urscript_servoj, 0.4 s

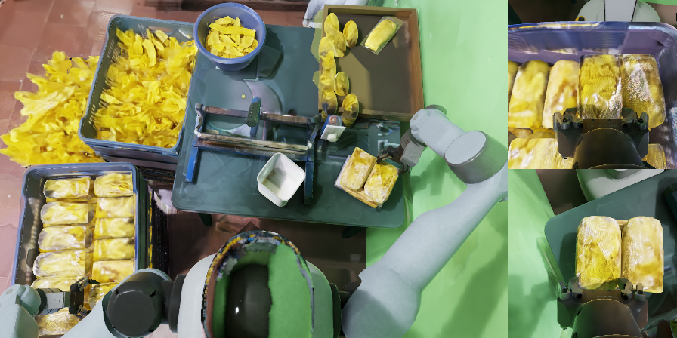R joints 49 53 -143 71 -9 44 -11, 449 -439 80, -11 5 -99, 43 90 0, 73. L joints 131 -42 -60 -80 18 -38 45, -34 530 -48, 5 -35 -94, -99 -14 0, 84. Camera 47 9 1297, 29 1 -96, 6 -100 1
servoj([0.8550, 0.9262, -2.5001, 1.2386, -0.1484, 0.7613, -0.1950]) # right
rq_move(74) # right
servoj([2.2904, -0.7383, -1.0534, -1.3878, 0.3082, -0.6681, 0.7878]) # left
rq_move(47) # left

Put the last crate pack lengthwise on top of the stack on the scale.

servoj([0.8607, 0.9259, -2.5069, 1.2487, -0.1474, 0.7469, -0.1971]) # right
rq_move(42) # right
servoj([2.2914, -0.7376, -1.0514, -1.3864, 0.3077, -0.6678, 0.7863]) # left
rq_move(147) # left
